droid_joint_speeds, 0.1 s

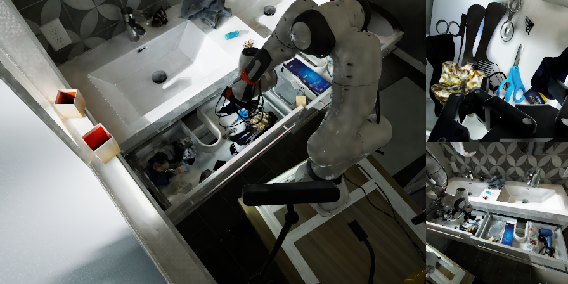R joints -9 31 11 -138 -3 163 69, 452 44 -176, -8 7 -99, 90 42 -4, 87. Camera -138 545 972, 39 -23 -89, -50 -87 1

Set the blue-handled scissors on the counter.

[-0.01, 0.00, 0.00, -0.01, 0.00, 0.00, 0.00, 0.00]
